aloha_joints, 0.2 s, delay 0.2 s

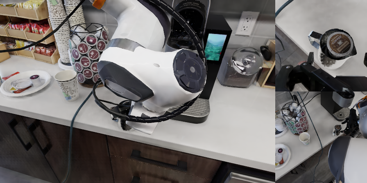R joints -37 36 -23 -100 58 108 45, 461 -434 103, 45 46 -76, 71 -71 0, 88. Camera 68 -577 490, 77 23 -60, 30 -96 0
[-0.640, 0.621, -0.408, -1.744, 1.005, 1.893, 0.790, 1.00]

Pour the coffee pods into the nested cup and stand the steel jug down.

[-0.610, 0.682, -0.363, -1.755, 1.055, 1.979, 0.759, 1.00]
